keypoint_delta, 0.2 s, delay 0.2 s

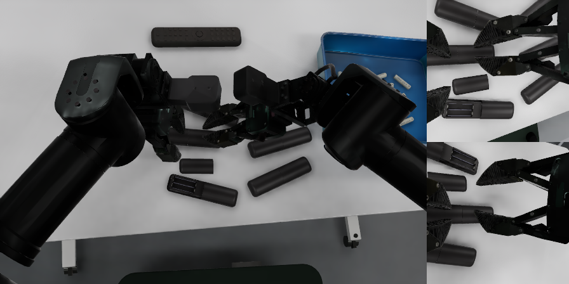R 110 824 303, -62 78 1, 3 0 100, 14. L 52 824 276, 38 92 -9, -11 -5 -99, 43. Camera 872, 14 94 32, 99 -14 0

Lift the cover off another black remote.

R491503499489492506489492497 L498500520507503513498497523
